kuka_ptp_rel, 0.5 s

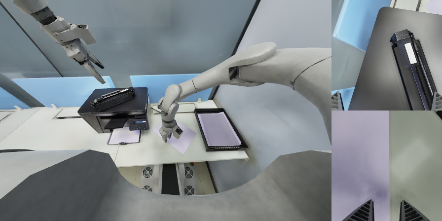R joints 18 -14 -121 -100 -41 42 46, 195 13 41, 0 1 -100, -76 65 0, 35. L joints -78 77 136 -104 -25 41 -74, 399 387 431, 31 -15 -94, -91 -34 -25, 119. Base. Head 0 47. Camera -114 25 678, 68 0 -73, 0 -100 0

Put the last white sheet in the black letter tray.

R: PTP_REL {A1 -1.08, A2 0.38, A3 -0.41, A4 0.72, A5 -1.07, A6 -0.45, A7 -0.42}
R: GRIP(36.6)
L: GRIP(119.1)
